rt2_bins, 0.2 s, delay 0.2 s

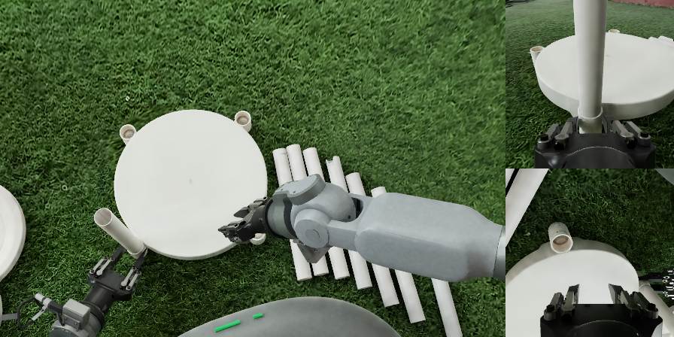R 386 -19 109, 28 45 -85, -51 82 26, 43. L 402 176 25, 66 -53 -53, -62 -78 0, 35. Camera 119 8 1248, 30 -8 -95, -26 -96 0

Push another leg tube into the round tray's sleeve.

0 131 113 129 115 147 112 142 128 128 128 128 128 128 255
